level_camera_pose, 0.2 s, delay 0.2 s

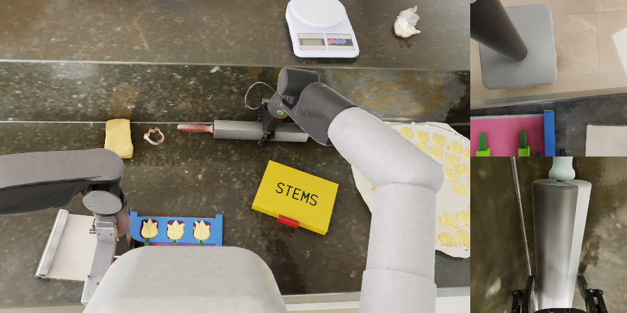R 146 815 652, -18 95 25, 2 26 -97, 59. L -160 809 275, 0 99 -13, -100 0 -1, 26. Camera 846, 7 82 57, 100 -9 0
R537704413482595525502526403059 L460702319500599487400500499026

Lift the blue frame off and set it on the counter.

R537704413482595525502526403061 L460707318500599486400499499022
